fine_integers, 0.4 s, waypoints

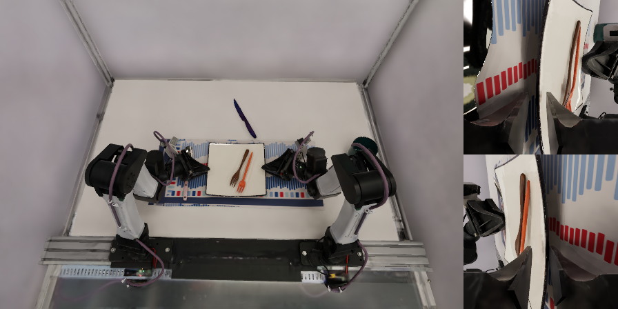R 296 -111 31, 54 76 -37, 0 -43 -90, 19. L 290 119 23, 54 -75 -38, 0 -45 89, 19. Camera -168 5 942, 49 1 -87, 2 -100 0
29636,-11063,3108,-19561,3633,-5736,1910,29032,11921,2346,19734,3642,5817,1866

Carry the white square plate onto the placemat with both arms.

29441,-12845,3144,-19748,3834,-5510,1913,28924,13439,2886,19666,3923,5634,1922
